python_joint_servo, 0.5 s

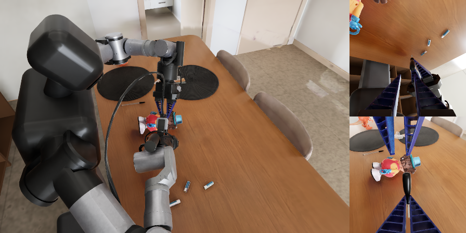R joints -39 -63 51 -136 -47 38 -74, 324 7 176, 35 77 -54, 91 -42 -1, 9. L joints -72 57 -46 -90 113 88 1, 343 69 239, -23 -47 -85, 66 -72 22, 29. Camera 147 -581 931, 24 65 -72, 93 -36 -1
right.servo_j([-0.686, -1.103, 0.885, -2.368, -0.819, 0.663, -1.298])
right.gripper.move(0.009)
left.servo_j([-1.257, 0.998, -0.808, -1.578, 1.970, 1.541, 0.012])
left.gripper.move(0.029)

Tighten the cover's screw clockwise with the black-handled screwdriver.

right.servo_j([-0.669, -1.097, 0.885, -2.362, -0.803, 0.624, -1.314])
right.gripper.move(0.000)
left.servo_j([-1.263, 0.987, -0.809, -1.569, 1.977, 1.521, -0.023])
left.gripper.move(0.030)
